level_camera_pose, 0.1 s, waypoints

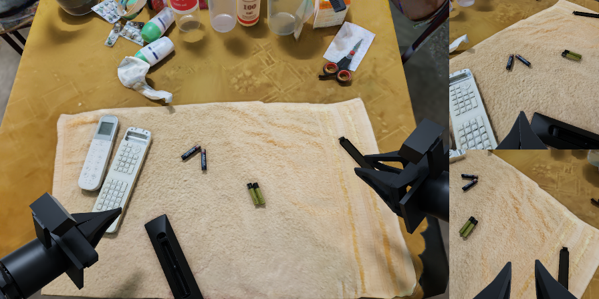R 192 446 139, -56 62 55, 70 0 71, 22. L -187 460 74, 59 52 62, 73 -2 -68, 0. Camera 584, -4 93 36, 100 5 0
R548611285444562555570500571022 L453615269559552562573498432000

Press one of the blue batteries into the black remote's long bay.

R545612288439569540554499584023 L452617266566556550560500420000
